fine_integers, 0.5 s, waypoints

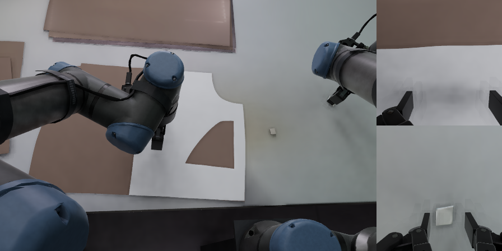R 422 -563 30, 0 0 -100, 69 -72 0, 44. L 325 -35 17, 0 0 -100, 100 -10 0, 87. Camera 1 7 866, 36 -13 -92, -5 -99 12
42206,-56330,2974,-29141,-11645,29,4374,32474,-3477,1702,-23245,-21060,23,8733

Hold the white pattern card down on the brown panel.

42270,-56477,2575,-29137,-11677,31,4397,32597,-3921,1335,-23272,-21077,16,8734
